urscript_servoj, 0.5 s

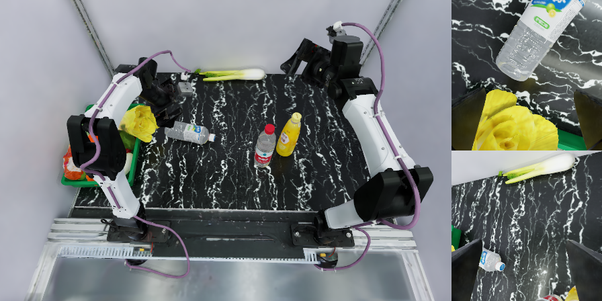R joints 8 82 83 -23 -11 27, 425 -196 347, 88 32 -35, 12 -87 -48, 88. L joints -6 103 92 -60 23 62, 386 230 167, 26 -42 -87, -93 -34 -11, 88. Camera -198 8 884, 52 1 -85, 2 -100 0
servoj([0.1334, 1.4258, 1.4525, -0.3966, -0.1986, 0.4640]) # right
rq_move(0) # right
servoj([-0.1026, 1.8002, 1.6028, -1.0518, 0.4052, 1.0836]) # left
rq_move(0) # left

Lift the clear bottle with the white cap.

servoj([-0.1755, 2.0582, 1.8604, -1.3112, 0.3353, 1.4661]) # left
